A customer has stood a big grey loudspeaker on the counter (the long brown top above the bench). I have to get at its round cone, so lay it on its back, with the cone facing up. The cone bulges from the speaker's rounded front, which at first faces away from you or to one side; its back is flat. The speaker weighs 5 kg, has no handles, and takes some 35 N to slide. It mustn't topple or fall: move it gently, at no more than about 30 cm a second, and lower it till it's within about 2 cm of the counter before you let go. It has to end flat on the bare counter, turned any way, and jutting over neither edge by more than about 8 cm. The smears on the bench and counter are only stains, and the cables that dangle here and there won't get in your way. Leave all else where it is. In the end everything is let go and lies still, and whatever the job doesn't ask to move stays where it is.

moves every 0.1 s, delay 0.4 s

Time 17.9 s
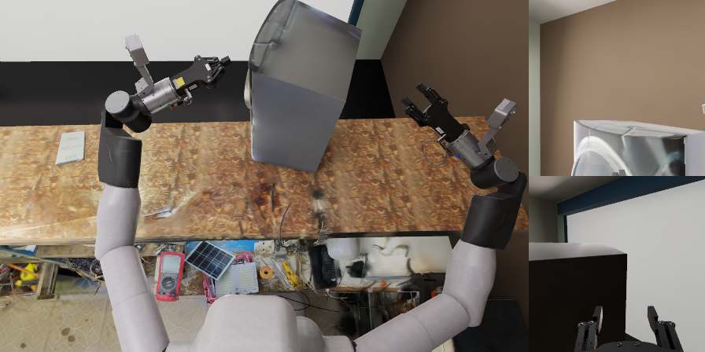C563 R594641374435479573574501567058e621693257 L484626390589480542543500410000e414682294

R499504500 L504500499
L505501499
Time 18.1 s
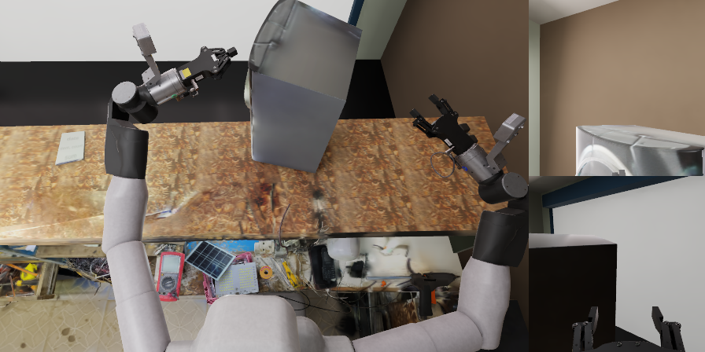C563 R601645370440483578579500561067e625691248 L488623395589479542543500409000e419678296

L505501499
L505501499
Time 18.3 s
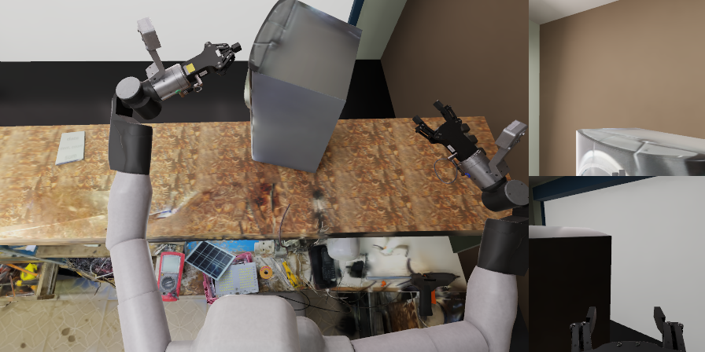C563 R603647368442486580581500559070e626690244 L489622396589479542542500409000e422676297

L504501499
L502500500
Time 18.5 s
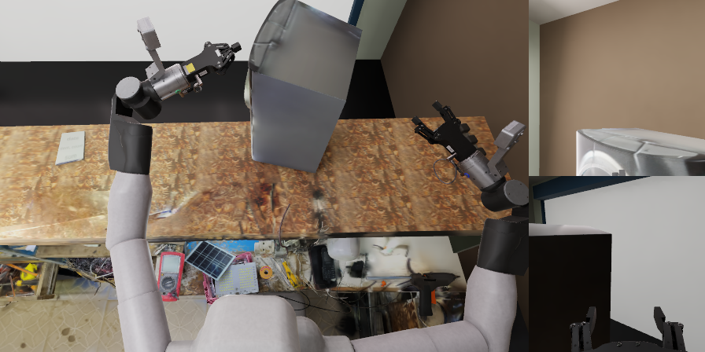C563 R603648369442486580581500559070e626690244 L489622396589479542542500409000e422676297

hold
hold
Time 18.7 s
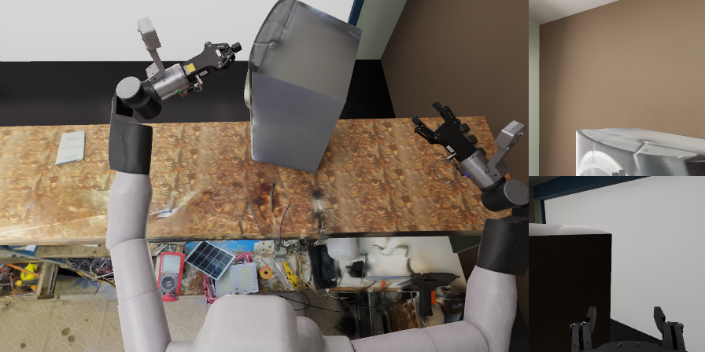C563 R603648369442486580581500559070e626690244 L490622396589479541542500409000e422676297

hold
hold
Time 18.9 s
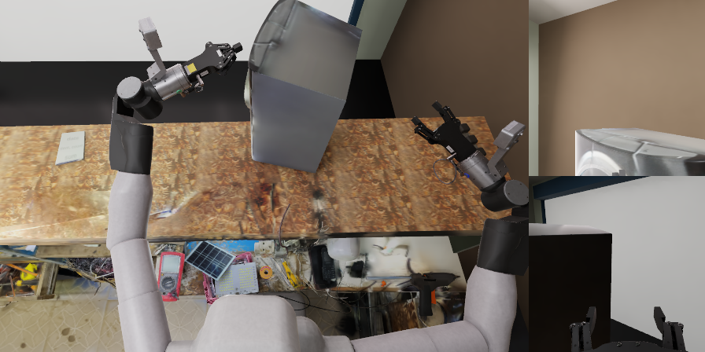C563 R603648369441486580581500559070e626690244 L490622396589479541542500409000e422676297

R501500501500498500500 L505500498500499500500
R501500502500496500500 L510500496500497500500
